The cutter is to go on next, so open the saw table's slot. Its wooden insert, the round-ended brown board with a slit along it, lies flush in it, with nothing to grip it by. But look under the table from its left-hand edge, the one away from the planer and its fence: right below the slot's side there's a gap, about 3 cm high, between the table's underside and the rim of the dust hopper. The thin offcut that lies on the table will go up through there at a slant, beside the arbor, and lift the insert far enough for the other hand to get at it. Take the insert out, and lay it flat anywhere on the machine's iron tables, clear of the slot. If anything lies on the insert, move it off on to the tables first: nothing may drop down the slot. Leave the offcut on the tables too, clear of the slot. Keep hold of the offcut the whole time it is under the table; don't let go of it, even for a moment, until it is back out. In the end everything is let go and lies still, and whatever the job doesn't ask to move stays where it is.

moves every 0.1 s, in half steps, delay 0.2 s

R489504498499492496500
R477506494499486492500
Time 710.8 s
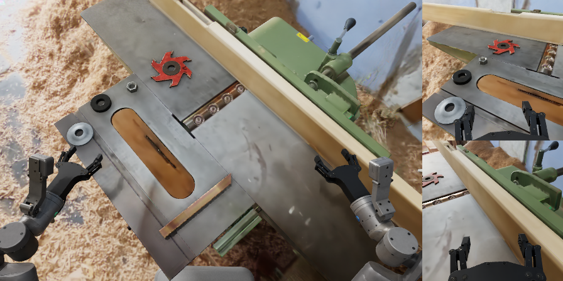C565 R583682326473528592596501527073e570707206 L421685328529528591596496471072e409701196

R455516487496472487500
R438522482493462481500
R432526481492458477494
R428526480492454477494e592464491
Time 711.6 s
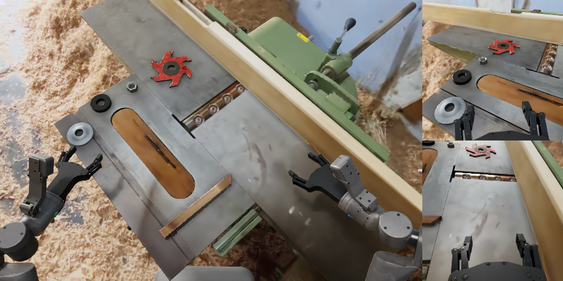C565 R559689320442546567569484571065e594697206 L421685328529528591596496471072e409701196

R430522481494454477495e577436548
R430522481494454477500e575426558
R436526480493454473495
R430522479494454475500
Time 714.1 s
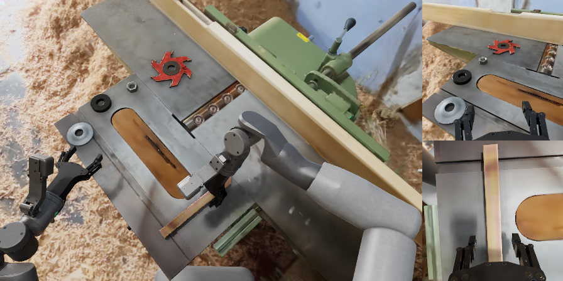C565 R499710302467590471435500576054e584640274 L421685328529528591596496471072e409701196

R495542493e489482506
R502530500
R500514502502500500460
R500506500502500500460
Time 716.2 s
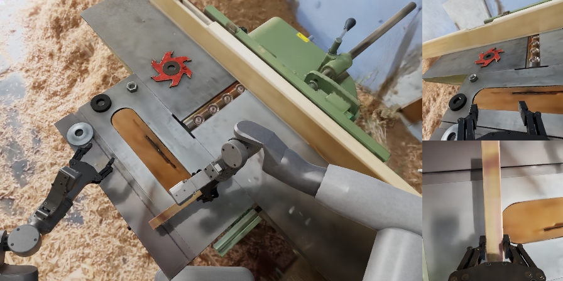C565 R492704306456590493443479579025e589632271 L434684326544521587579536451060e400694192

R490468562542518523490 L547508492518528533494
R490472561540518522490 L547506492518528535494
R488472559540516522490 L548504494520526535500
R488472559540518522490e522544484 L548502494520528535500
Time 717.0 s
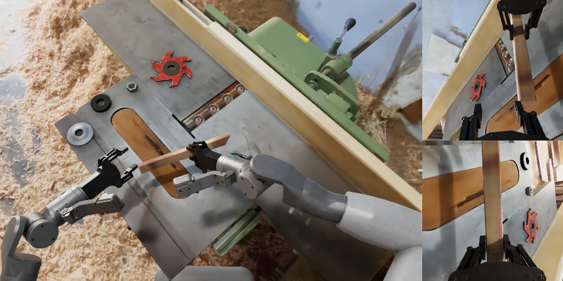C565 R488693334438555556480420556025e601642264 L453684323565526572524583449049e388684199

R496484527516508510490 L524504496509512515500
R496494511507504505490 L512500500503506506500
R497494505 L504498499
R496492503
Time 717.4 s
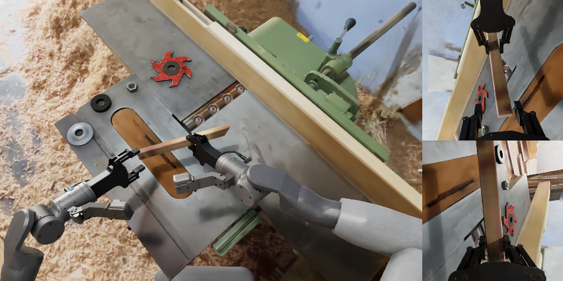C565 R488691339438545564487414549025e601646264 L458685323568528568513587452049e386682202

R496492503
R496494503
R496494503
R498494502
R498496502
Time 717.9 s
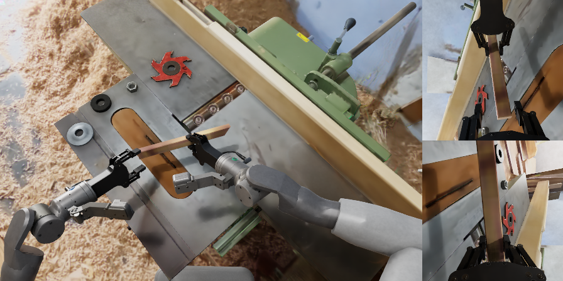C565 R487691339438545564488414549025e600646264 L458685322568528568513586451049e386682202

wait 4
L508508511502498498500
L514516520501496496500
L523524529499496494500
L526524536499496494500
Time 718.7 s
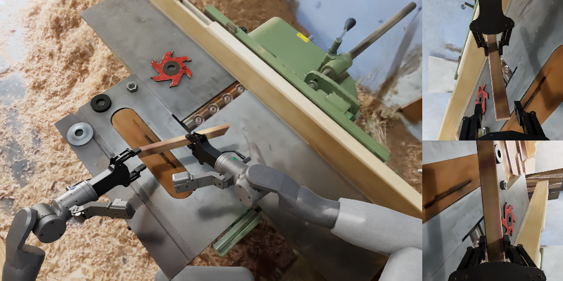C565 R487690339438545565488413549025e600646264 L459687324567527569514587452049e387683204

L524516532
L519510527
L511504516502500500460
L505500507500500500460
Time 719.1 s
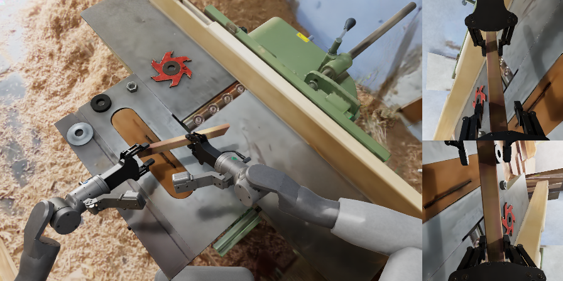C565 R487690339438545565488413549025e600646264 L463690330567526570517586452049e389687208

L502500502500500500462
L502500500500500500476
L502500500500500500476
L502500500500500500476
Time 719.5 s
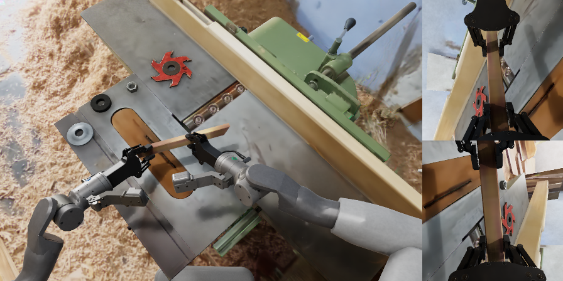C565 R487690339438545565488413549025e600646264 L463691331567526570517586452024e390687210

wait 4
R500500498500500500532
R500500498500500500532
R500500500500500500527
R500502500500500500509
hold
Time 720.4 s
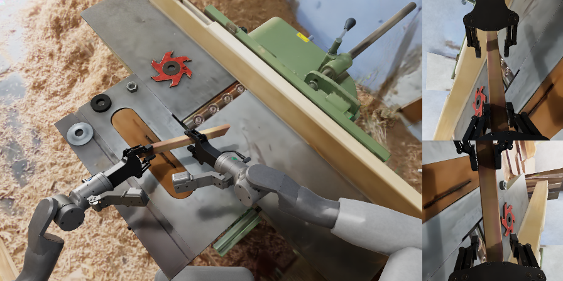C565 R487690339438545565488413548055e600646264 L464691331567526570517586452024e390687210

hold
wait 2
R507490483
R514480465
R525460443 L490504491497496494490
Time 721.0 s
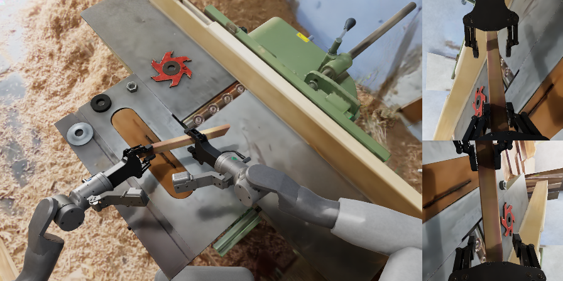C565 R487690338438545565488413548056e602645262 L464691331567526570517586452024e390687209

R533448430 L481510481496494490490
R532440440 L459526460489488484490
R531440454 L444536443484484478490
R521468468508494501500 L429546427481480473490
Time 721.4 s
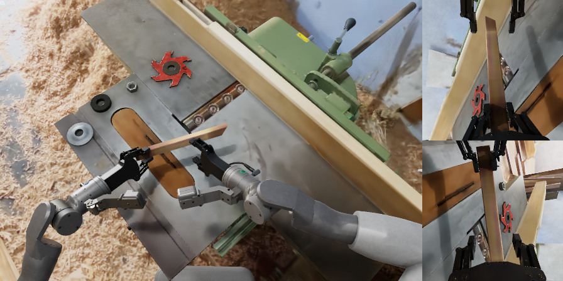C565 R493681326438545564488414549056e609642257 L460692327565524572525583450024e391686202

R513500471512488502500 L419552416478476467490
R508550462518480501489e528532459 L410558412476474466490
R502578453525472502489e523544458 L410556410474474466490
R503604443525468502488 L410556410474474468490
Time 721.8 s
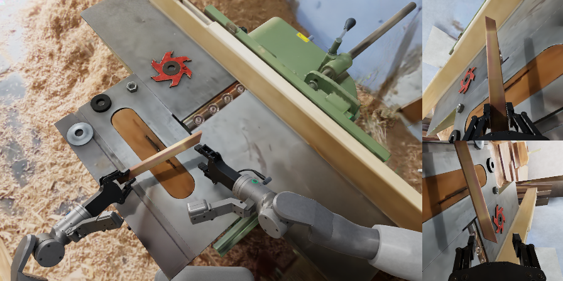C565 R495678320432536564485408536053e614642250 L445700312559519578550567445024e395683180

R505608448527468502494 L412556409476474468490
R507606460516478499500 L410556412476474468490
R508600474508488499500 L408558410474474468490
R502572486504494499500 L408558410476474468490
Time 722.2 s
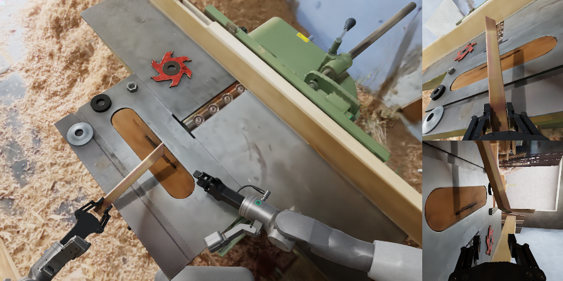C565 R495696310419523553481403514042e617649245 L428709294550519585574542447024e404676161

R501556494e492530499 L410558410476474468490
R500528498e495520497 L410558410474476466490
R500512498 L409556408474476468490
L417564415477478473490
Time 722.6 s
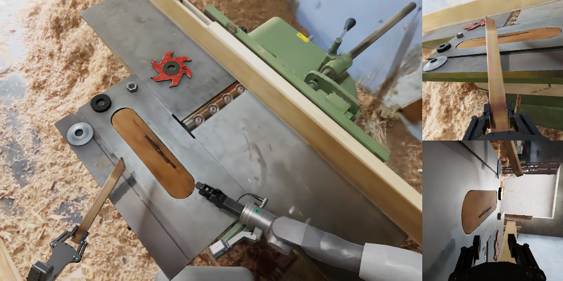C565 R495707308417523551480403511042e615654245 L408720275539522589590509458024e411668151

L428570421480484475490
L451588437486496486490
L469608450489508496490
L491614471494516501490
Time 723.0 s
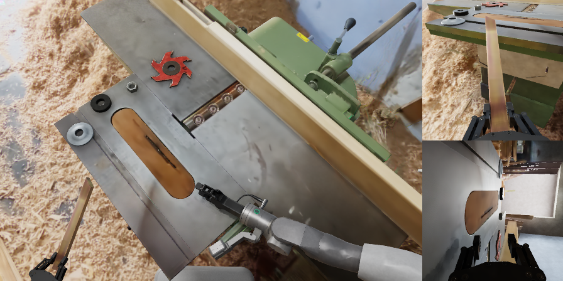C565 R495707308417523551480403511042e615655245 L396733261536527590593493465024e411668151

L499614482497518505490
L523594502502516500490
L541574515505512495490
L562554530509510490490
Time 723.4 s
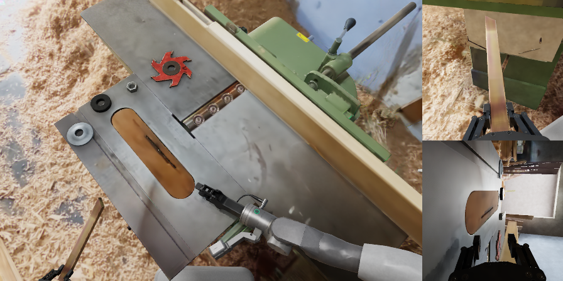C565 R495707308417523551480403511042e615655245 L398755258547528584588493453024e408679161

L573542538510508486490e504548548
L580534543512508486490e504544550
L580536541512510486490
L576532540510508486490
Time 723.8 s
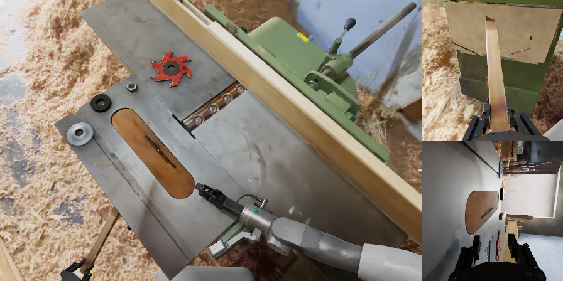C565 R495707308417523551480403511042e615655245 L413763265555517582584490446024e410690171

L572530541510506488490
L554522529507506491490
L538518522505504493490e496516535
L516510510e487502520
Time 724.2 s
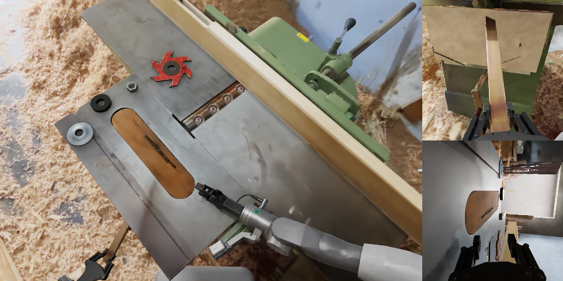C565 R495707308417523551480403511042e615655245 L425768272559507580580488442024e412697179

L510508498
L502504498
hold
hold
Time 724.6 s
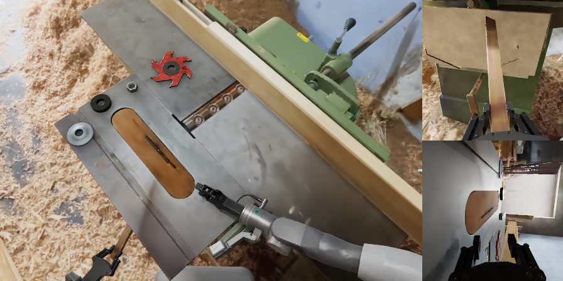C565 R495707308417523551480403511042e615655245 L427769273560506580580487441024e412698181

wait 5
L503484508
L509470515498498502490
L515454520
L516446522498500502490
L519448527e480472475
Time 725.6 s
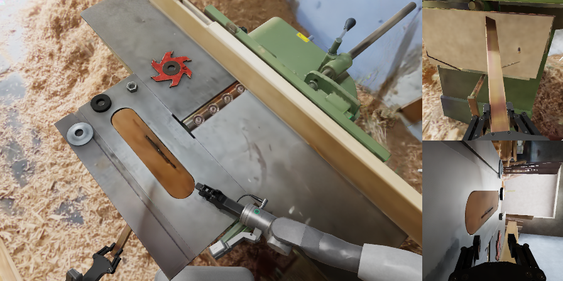C565 R495707308417523551480403511042e615655245 L429764276559508580581487442024e410695178

L523454531500502502490
L534464533
L535468537498502502490
L535478539502500498490
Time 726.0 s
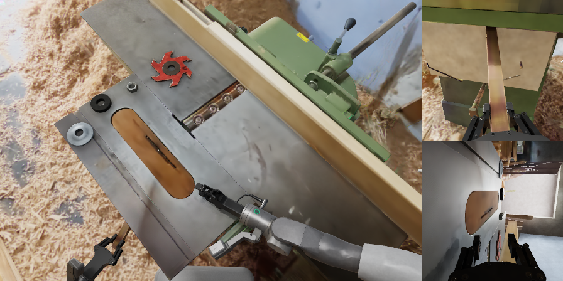C565 R495707308417523551480403511042e615655245 L432756282559510580581488442024e408692175

L535484537507500493490
L537498538512500486490
L535506539515502483490
L536510543519500481490
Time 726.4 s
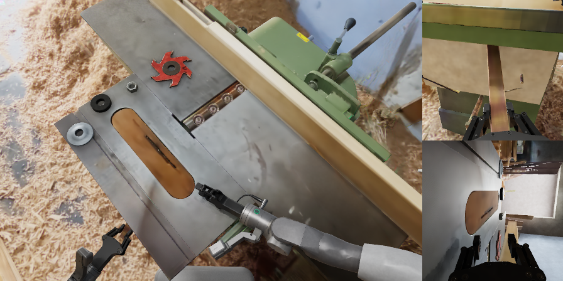C565 R495707308417523551480403511042e615655245 L440754290559502581580486442024e412696180

L534510545519500479490
L531508537515500483490
L523506531512500488490
L513504516505500493490
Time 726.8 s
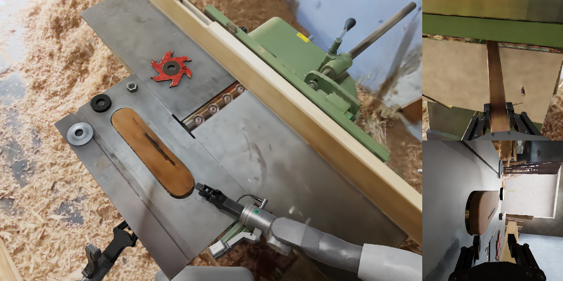C565 R495707308417523551480403511042e615655245 L445756296558487580578483440024e417703189

L508500509
L503498504
L503496504
L503496504
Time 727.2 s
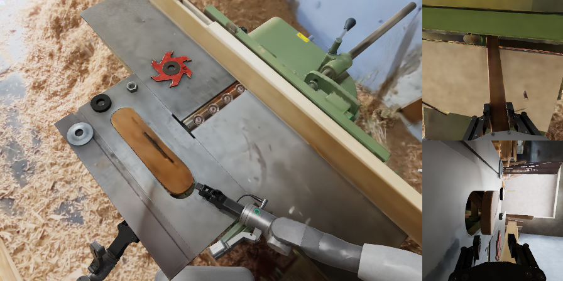C565 R495707308417523551480403511042e615655245 L446756298558483580578482440024e420706194

L503496504
hold
hold
R487506504
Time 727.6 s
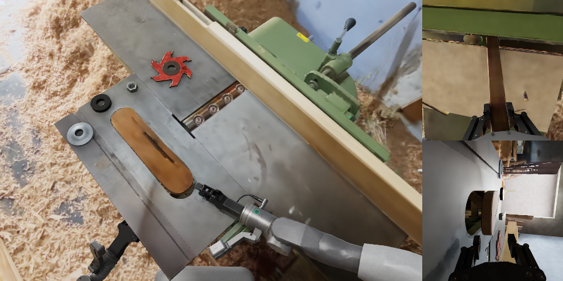C565 R495707308417523551480403511042e614656246 L447756298558483580578482440024e420706194

R473514509
R462518515498502500500
R458518517498504500500
R459512519
R461508523
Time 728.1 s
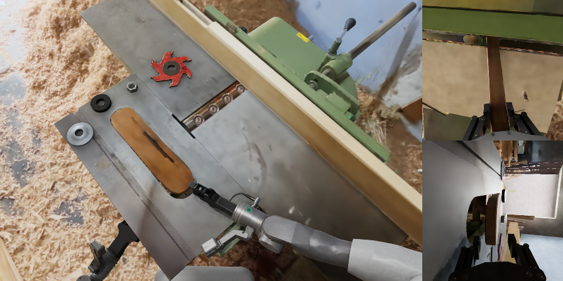C565 R488710311418523552480403512042e610658250 L447756298558483580578482440024e420706194

R468506524
R475508518
R488508510500502500460
R499504504500502500460e497510496
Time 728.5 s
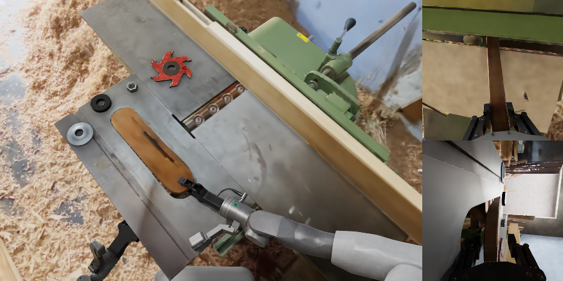C565 R481712314418523552481403512041e605662254 L447756298558483580578482440024e420706194

R502502502500500500473
R502502502500500500480 L500504498
R502502502500500500480 L500504498
R502502502500502500480
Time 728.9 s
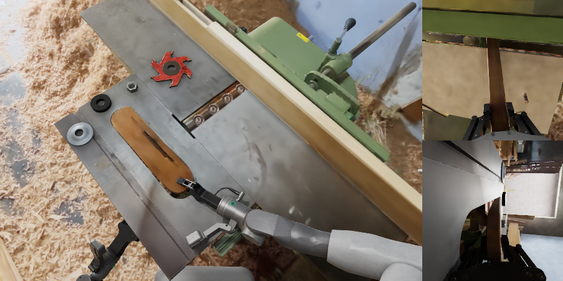C565 R480712315418522552481403512021e604663255 L447756299558483580578482440024e420706195

hold
hold
hold
hold
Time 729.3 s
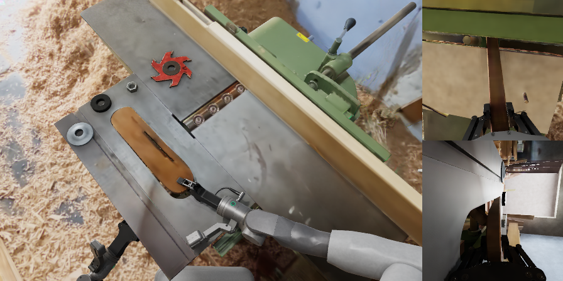C565 R480712315418522552481403512021e604663254 L447756299558483580578482440024e420706195

hold
R500490502501500504490
R500478500503498506490
R500458500506498511490 L497500496
R500442500507498517490 L495500493498500502490
R510444509507498517483 L482498479492500512490e461476462
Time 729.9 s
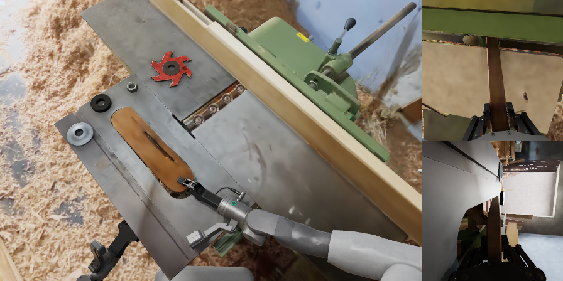C565 R481708315417517553486401510018e605663253 L447756298558483580578482440024e418704192

R517442517509498517483 L470494465487500516490e445460438
R537456536508498511483 L467492449483504519490
R553472550505498505490 L465492447481502519490
R575480548 L455494447485500519490
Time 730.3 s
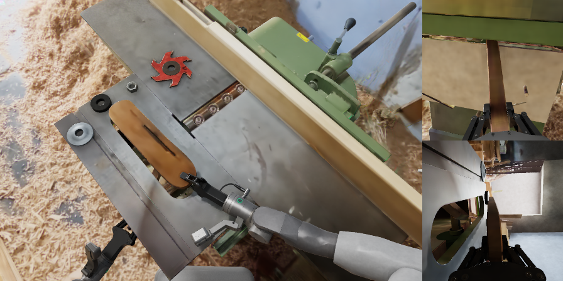C565 R484701317415509551494400508018e608661251 L442756293559496580579485441024e412699186

R585480534505502503490e534486462 L456498443487500516490
R591482509e542484448 L451508439488500512490
R594484490 L451512435491500510490
R594488478 L448512430491496510490
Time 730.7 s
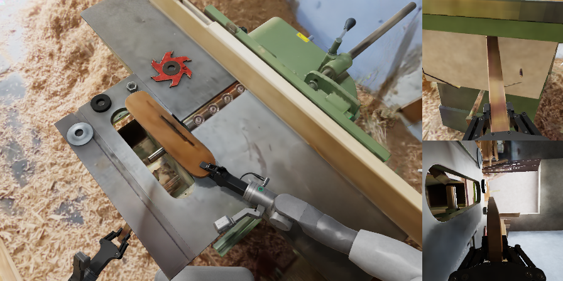C565 R504700323415508552494400507018e615657243 L432756281559511580581488442024e404688174

R595486474 L443510425490492510490
R596490470 L436498411486482511490
R596490470 L430488400483472509490
R594492470 L436482397483472509490
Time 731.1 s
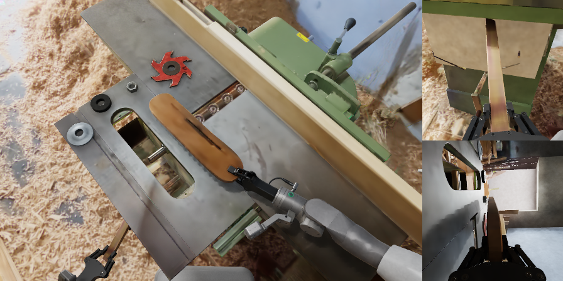C565 R523700318415508552495400506018e622651232 L420757265550522584587489451024e403677164

R597492473 L440480407485476509490
R599492473 L443460441494486503490e513442459
R599492473 L444446467502496500490e504458477
R595494474 L448426505514508498490
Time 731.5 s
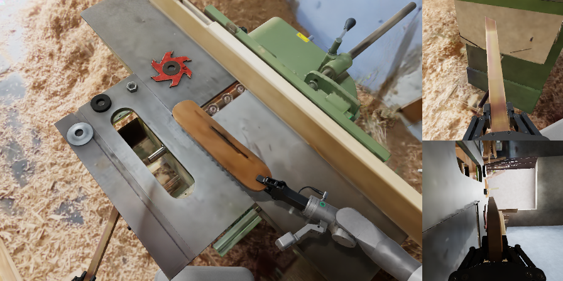C565 R541699312415508552495400506018e626645222 L409753250537529588593489465024e403666155

R591494476 L452414526519518495490
R574502481 L481418542516526499490
R558510486500500500490 L510430545509530507490
R531524491498500498490 L557436549502536510490
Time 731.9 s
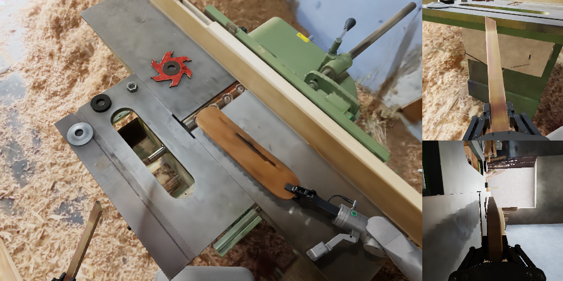C565 R559700307415508552494400506018e628641216 L401737254547519586588490454024e399660156

R514536498498500498490 L588442552496538515490e479474510
R500534500498500500490 L606442553495542517490e485484509
R496528501e497522509 L603438556497540517490
R498518502493500497490e499512496 L605438557497542519490
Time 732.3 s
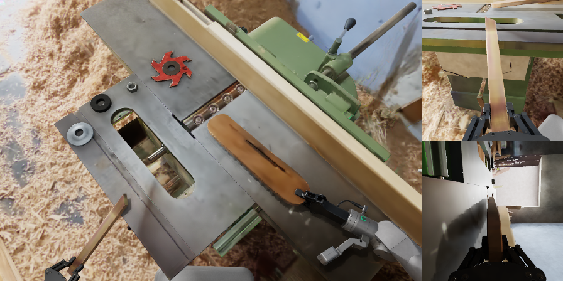C565 R563708306415511552492401509018e628642216 L417726263566527570573496432024e392655160

R498520500488500490490 L608442553495542519490e460504551
R499518496486498486490 L608442553495542517490e457514568
R501514494488498490482 L607438557497542517490
R499506496495498495480 L605440555497542517490
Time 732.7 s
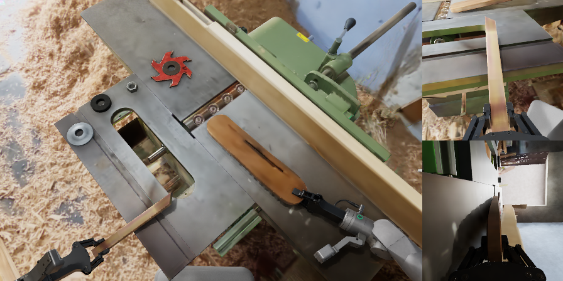C565 R563711307416518552488402514022e627644216 L438716274579539547551499414024e384653172

R499506494497498496479 L602444550497542517490
R499504494498498498479 L584456541496536515490
R499504494 L568466531498528512490
R499504494 L544480523498518511490
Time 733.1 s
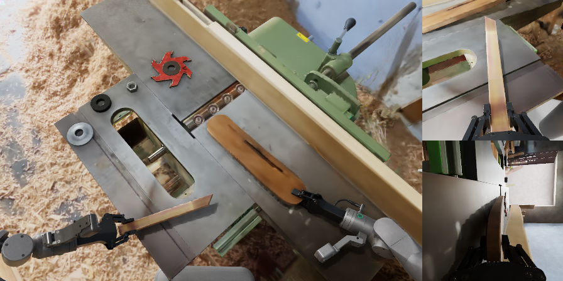C565 R563711307417520551486402516022e628643216 L457705284584549522526500403024e374648195

R499504494 L531486515499514508490
R499504494 L513494508499506504490
R499504496 L505498503
R499504496
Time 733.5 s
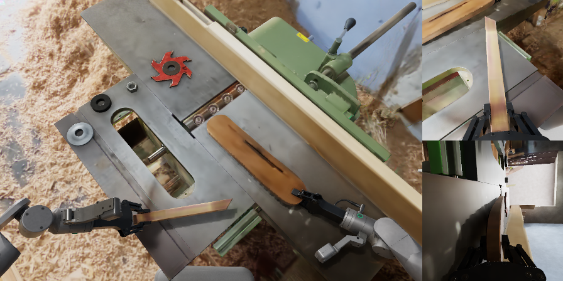C565 R563711307416521551486402516022e628643216 L464702287583554513516499401024e371640211

R500504498
hold
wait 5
R500502500501500494514 L500520500501502504490
R500504500500500488509 L500538500501502506490
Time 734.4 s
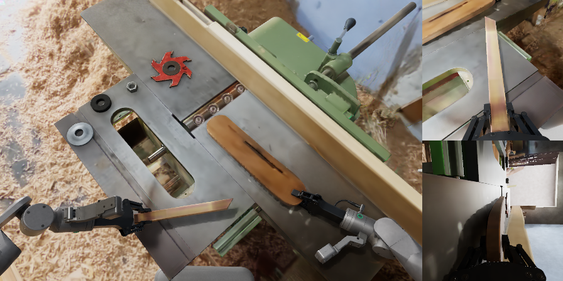C565 R563711306416521551485402517023e628642215 L464702287583554514517499401024e371639212

R500496502501500484507 L497558496497500507490
R504500499501500480500 L497566494497500507490
R513498496497500480508 L499560494497500505490
R521494494493500483508 L499548494
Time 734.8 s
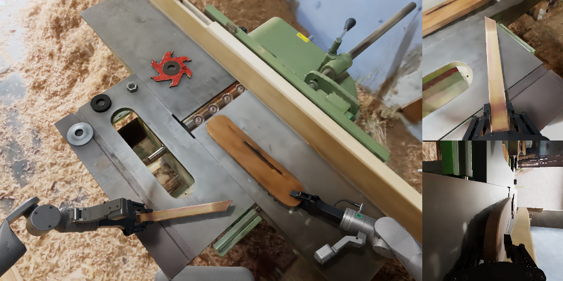C565 R563713305419532549474405518030e628640213 L464711288581557514516501401024e372637217

R527492493491502485511 L499530494
R527492491493502485508 L497518494
R529490489496502489505 L497510494498500502524
R531488489499502494500 L497510494498500502524
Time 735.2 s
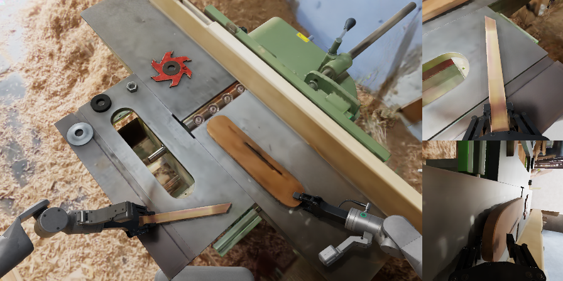C565 R567713303423545546462411524040e628637209 L465716288581557514516501401024e372635222

R533476488500502500507 L497508496498500500520
R531464489502502502507 L499504496500500500505
R529444493507502503518 L497502496
R524426496507502505515 L497494496
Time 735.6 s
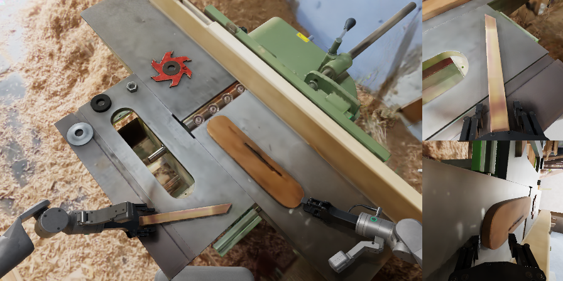C565 R574711298425549545459413526049e628632203 L464718288580558514516501401047e372636220

R520426499507502505512 L489468496
R516432501507500505505 L481444497
R511448502505500505500 L466426502502500498516
R507456507507502505500 L453422500504500497516
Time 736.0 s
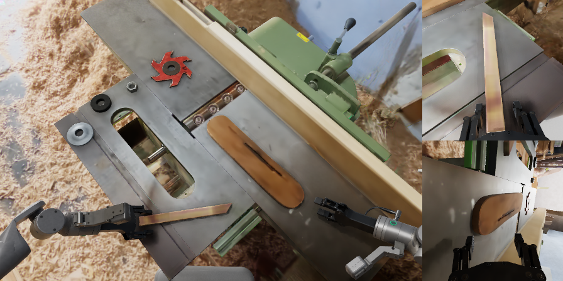C565 R578701295424547545460412525063e628629199 L461713286580559512516499401047e372639215

R503470508505502503500 L460438505506498499510
R497480509 L472454505
R495484509 L486476502
R495484509505500503500 L496490503
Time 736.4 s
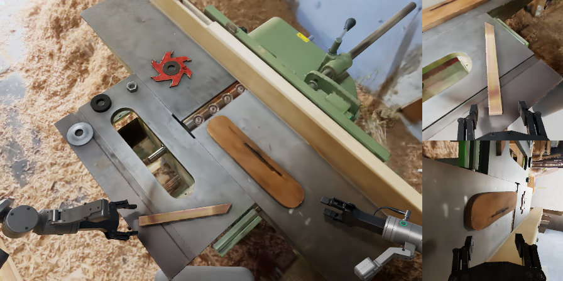C565 R579698295424546546461411525064e627627197 L454702285580559513516499401062e372645204

R495484509505500503500
R495484509
R497488507
R499492504
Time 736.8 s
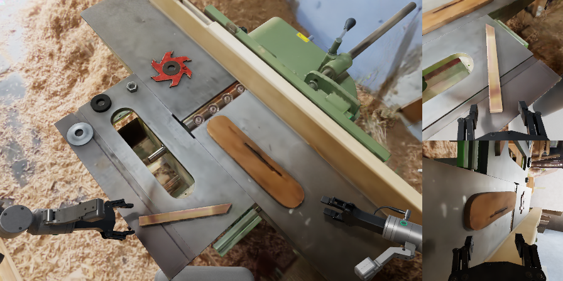C565 R579697295424545546462411524064e627627197 L453701285580558514517500401062e372646202

R498496502
hold
hold
hold
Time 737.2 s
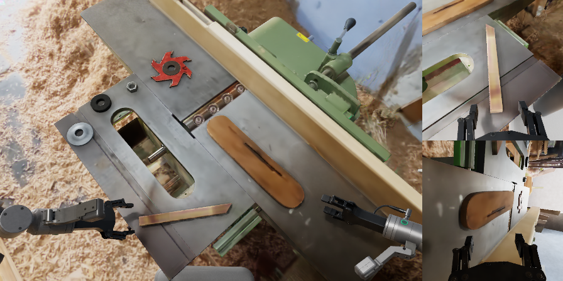C565 R579696296423544546462410524064e627627197 L453700285580558514516500401062e372646202

hold
hold
hold
hold
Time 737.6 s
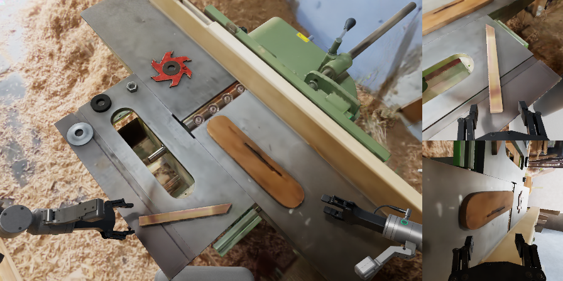C565 R579696296423544546462410524064e627627197 L453700285580558514516500401062e372646202

hold
hold
hold
hold
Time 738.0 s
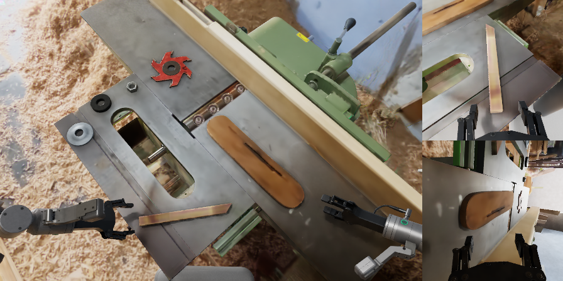C565 R579696296423544547462410523064e627627197 L453700285580558514516500401062e372646202

hold
hold
